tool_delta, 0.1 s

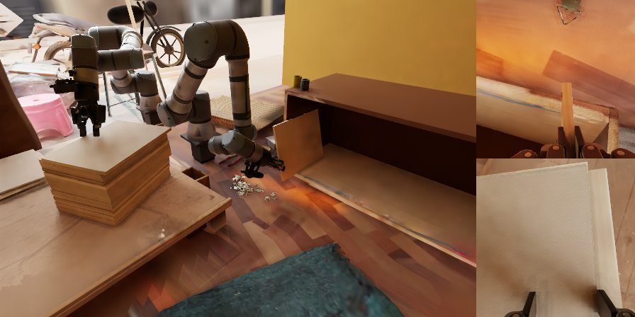R -521 384 879, 0 91 -43, -92 16 35, 61. L 166 647 1048, 67 64 37, -65 26 71, 12. Camera 614, -2 49 87, 100 3 0

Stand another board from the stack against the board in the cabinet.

R498474505499504500499 L465502539500500500488
